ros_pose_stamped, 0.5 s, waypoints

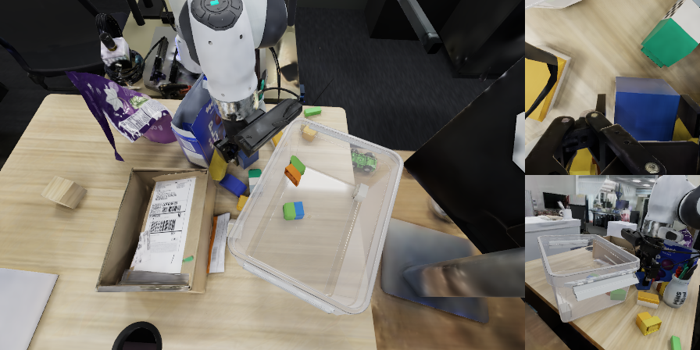R 425 161 33, 3 6 -100, 69 -72 -2, 69. Camera 753 194 554, -46 1 -89, 1 100 1
pose: {position: {x: 0.4246, y: 0.1607, z: 0.0328}, orientation: {x: -0.928, y: -0.370, z: -0.026, w: 0.024}}
gripper: {position: 0.0693}

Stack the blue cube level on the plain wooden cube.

pose: {position: {x: 0.4232, y: 0.1606, z: 0.0337}, orientation: {x: -0.928, y: -0.371, z: -0.027, w: 0.021}}
gripper: {position: 0.0691}
